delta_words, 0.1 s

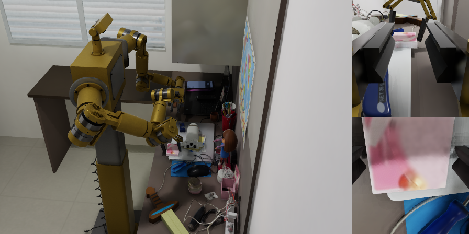R -17 1289 1538, 23 97 -1, 97 -23 -10, 77. L -6 1199 1826, -10 3 -99, -99 1 10, 29. Camera 1322, 0 56 83, 100 0 0

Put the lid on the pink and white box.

R down 2 tipaway 0 open 2 L right 0 open 2
